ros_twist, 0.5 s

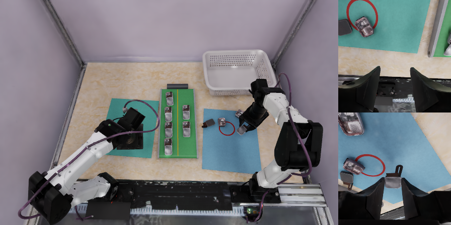R 283 -295 75, 8 -5 -100, -74 -67 -2, 33. L 174 207 120, 38 0 -93, 2 -100 0, 55. Camera -157 25 954, 51 3 -86, 1 -100 -3

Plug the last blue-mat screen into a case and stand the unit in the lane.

right_twist: {linear: {x: 0.122, y: 0.003, z: -0.037}, angular: {x: -0.23, y: -0.23, z: 0.16}}
right_gripper: {position: 0.018}
left_twist: {linear: {x: 0.000, y: 0.000, z: 0.000}, angular: {x: 0.00, y: 0.00, z: 0.00}}
left_gripper: {position: 0.054}
